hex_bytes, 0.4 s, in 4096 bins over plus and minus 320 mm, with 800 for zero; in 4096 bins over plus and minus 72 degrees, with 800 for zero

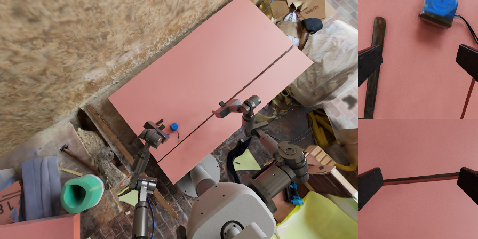R 297 1102 253, -19 95 23, 82 3 58, 94. L -119 1096 84, 20 97 13, 76 -6 -65, 94. Camera 1252, 0 99 15, 100 0 0

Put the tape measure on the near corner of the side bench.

8008008008008008000059658BC8407FD828951002
